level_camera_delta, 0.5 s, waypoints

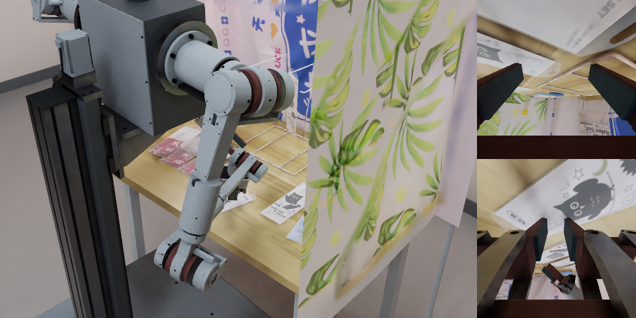R -24 1081 1451, -6 81 58, -100 -5 -3, 21. L 10 1088 1695, 71 66 -25, 26 9 96, 78. Camera 1104, 0 55 84, 100 0 0

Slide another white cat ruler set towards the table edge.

R433501474498500501501
